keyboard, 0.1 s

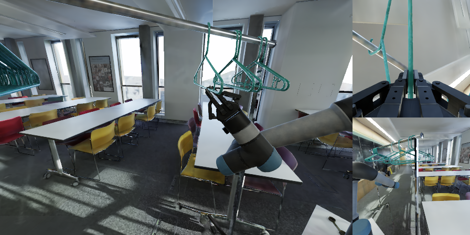R 122 47 463, -60 -71 37, -77 64 -3, 8. Camera 681, 0 29 96, 100 -1 0

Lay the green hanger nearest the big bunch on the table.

> r7 s2 x8
